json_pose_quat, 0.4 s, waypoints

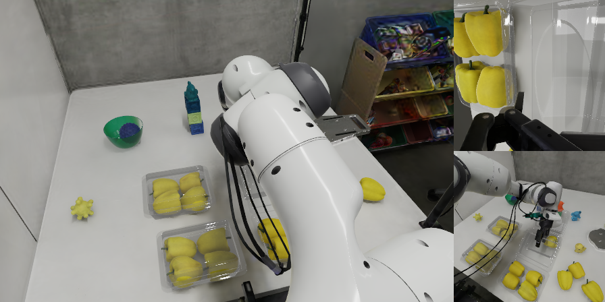R 580 -134 93, -54 0 -84, 84 -5 -54, 87. Camera -112 214 860, 73 -19 -66, -26 -97 0
{"arm": {"position": [0.580, -0.134, 0.093], "rotation": [0.195, -0.696, -0.660, 0.204], "gripper": 0.087}}

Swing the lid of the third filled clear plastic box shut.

{"arm": {"position": [0.569, -0.132, 0.108], "rotation": [0.198, -0.695, -0.665, 0.188]}}
